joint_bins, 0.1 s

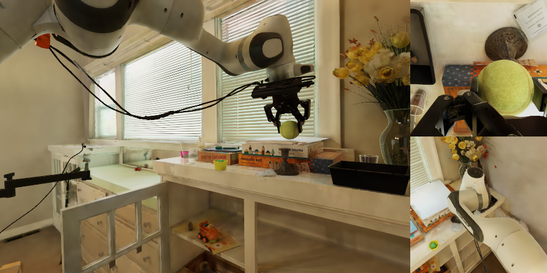R joints -10 41 2 -59 6 123 -21, 839 -102 158, 38 6 -92, -19 98 -1, 64. Camera 197 -453 164, 62 78 -3, 78 -62 -2

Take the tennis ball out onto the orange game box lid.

134 132 128 127 126 133 135 69
